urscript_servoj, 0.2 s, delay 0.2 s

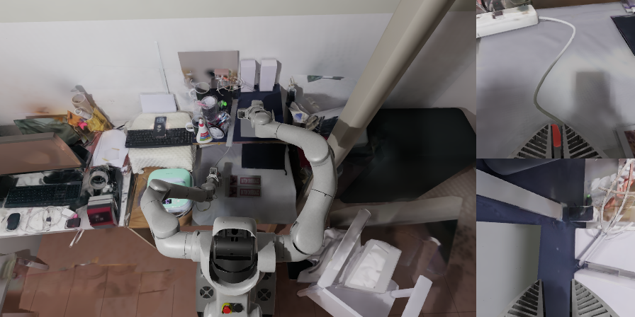R joints 64 -22 -124 -88 46 -46 9, 793 -73 459, 77 5 -64, 63 8 77, 28. L joints -11 35 124 -85 -105 -17 39, 586 139 23, 67 -7 -74, -10 -99 0, 9. Camera -183 -16 1597, 49 1 -87, 3 -100 0
servoj([1.1149, -0.3764, -2.1573, -1.5372, 0.8031, -0.8010, 0.1643]) # right
rq_move(195) # right
servoj([-0.1991, 0.6176, 2.1610, -1.4862, -1.8317, -0.3046, 0.6822]) # left
rq_move(236) # left

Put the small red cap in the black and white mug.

rq_move(191) # right
servoj([-0.2531, 0.6844, 2.1809, -1.6248, -1.8085, -0.3040, 0.7459]) # left
rq_move(242) # left
